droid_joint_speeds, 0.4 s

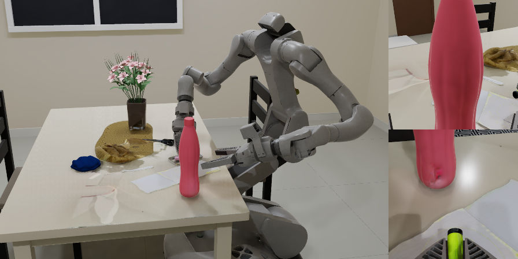R joints -53 -40 -34 -136 27 -68 28, 427 70 78, 28 67 -68, 93 -36 2, 15. L joints 111 32 -45 -118 -31 18 -65, 405 324 162, 67 -66 -34, -70 -72 0, 119. Camera 964 1689 811, -32 -88 -34, -94 34 0

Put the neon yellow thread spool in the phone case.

[-1.38, -0.15, 1.15, -0.70, 0.15, -0.05, -0.37, 1.00, 0.00, 0.00, 0.00, 0.00, 0.00, 0.00, 0.00, 0.00]
